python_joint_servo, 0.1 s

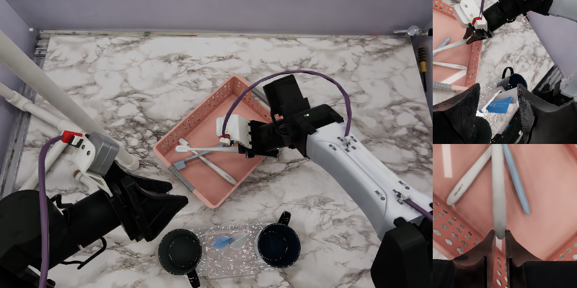R joints 23 116 88 -42 -33 -67, 386 -70 69, 5 61 -79, 99 6 11, 12. L joints -32 54 51 -12 19 -32, 237 76 286, 60 -76 -26, -53 -62 57, 45. Camera 148 0 756, 34 1 -94, 2 -100 0
right.servo_j([0.395, 2.022, 1.536, -0.740, -0.568, -1.171])
right.gripper.move(0.012)
left.servo_j([-0.560, 0.936, 0.884, -0.210, 0.329, -0.554])
left.gripper.move(0.045)

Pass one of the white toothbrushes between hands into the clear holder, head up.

right.servo_j([0.378, 1.784, 1.248, -0.336, -0.627, -0.891])
right.gripper.move(0.000)
left.gripper.move(0.046)
